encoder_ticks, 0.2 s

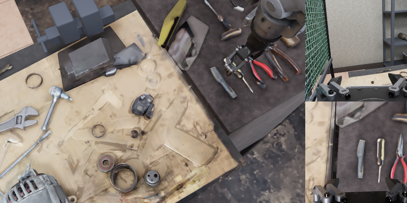R joints -86 -62 3 110 140 -31 -17, 346 -448 133, 7 0 -100, -5 -100 0, 88. L joints 99 -61 -72 -136 -40 33 21, 421 320 250, 93 -27 -24, -28 -96 -2, 90. Camera 170 -22 846, 31 -24 -92, -61 -79 0
1068,1337,2087,3296,3640,1699,1857,88,3177,1351,1227,496,1590,2425,2284,90

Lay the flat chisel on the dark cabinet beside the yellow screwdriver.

done
